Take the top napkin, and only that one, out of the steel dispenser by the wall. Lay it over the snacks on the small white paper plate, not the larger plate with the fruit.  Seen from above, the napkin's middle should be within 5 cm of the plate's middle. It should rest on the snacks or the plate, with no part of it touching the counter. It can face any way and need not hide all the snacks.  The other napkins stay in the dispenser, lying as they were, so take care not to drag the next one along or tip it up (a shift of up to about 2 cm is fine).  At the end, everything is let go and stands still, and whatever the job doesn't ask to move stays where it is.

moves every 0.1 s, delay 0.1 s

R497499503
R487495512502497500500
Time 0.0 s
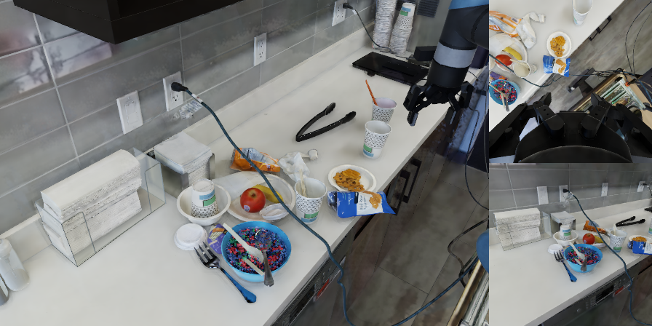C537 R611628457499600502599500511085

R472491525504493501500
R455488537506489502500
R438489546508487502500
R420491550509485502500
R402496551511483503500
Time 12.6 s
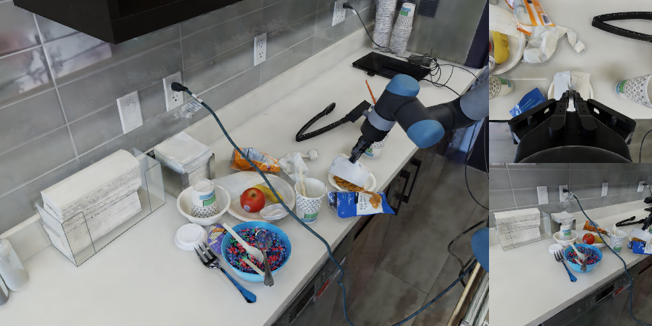C537 R586688503476595520564500577010

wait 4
R500509500
R500526500
R500533500
R500523499
R500508499
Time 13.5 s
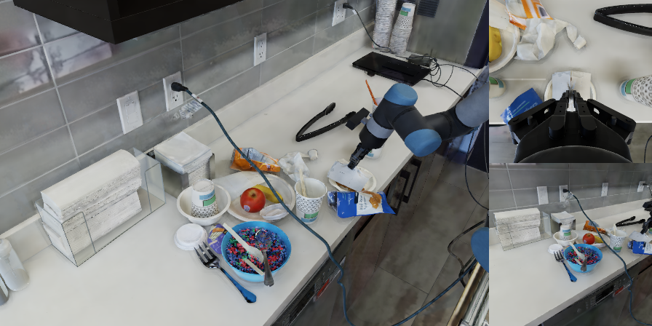C537 R586696504476595521564499577010

R500502499
R500502499
hold
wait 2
R500501500499500500521
R500501500498501500521
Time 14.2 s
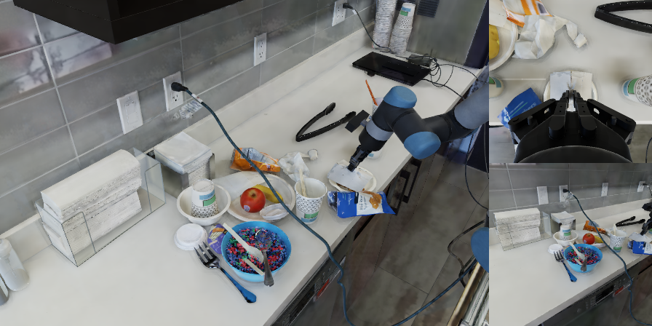C537 R586697503476595520564500577010

R501483499499501500540
R503464499500500500540
R506445497500500500540
R509439495500500500540
R506458496500500500530
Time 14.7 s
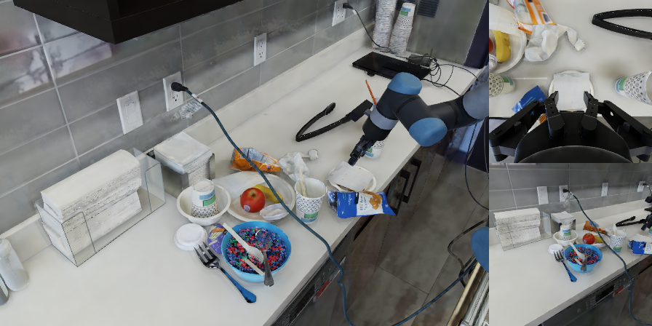C537 R588682501477596518565501576067

R503480500501500500518
R500498502501500500507
R500497502
R500498501
R499498501
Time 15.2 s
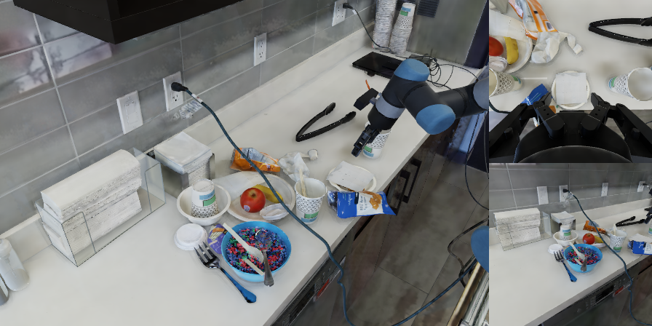C537 R589677501477595519564500576085

R500498501
hold
hold
hold
hold
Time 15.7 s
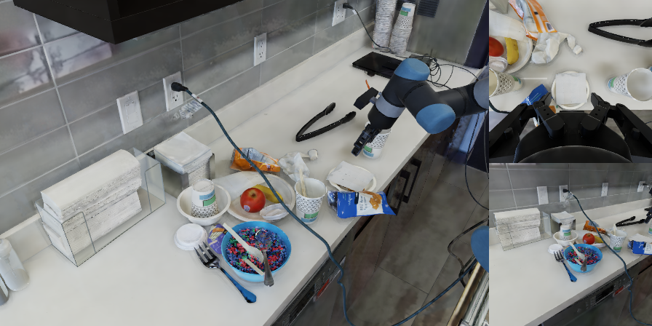C537 R589677501477595519564500577085

hold
hold
hold
hold
hold
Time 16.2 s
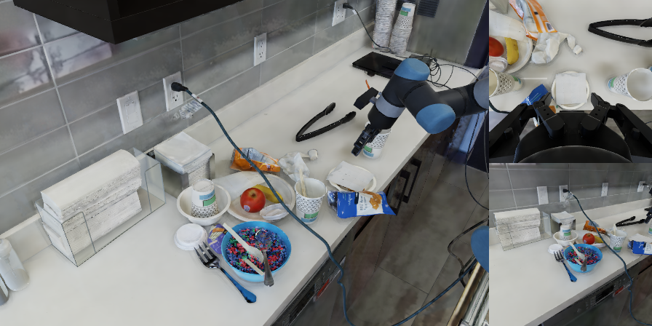C537 R589677501477595519564500577085

hold
hold
hold
hold
hold
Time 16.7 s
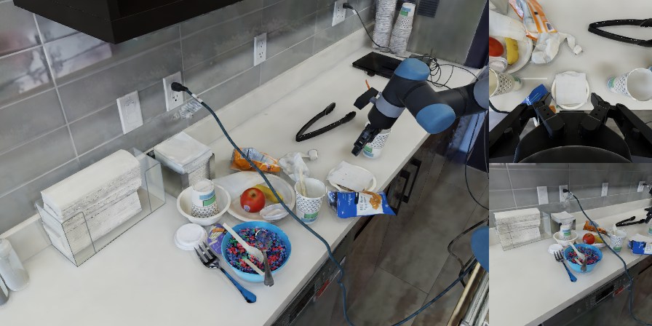C537 R589677501477595519564500577085

hold
hold
hold
hold
hold
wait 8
done
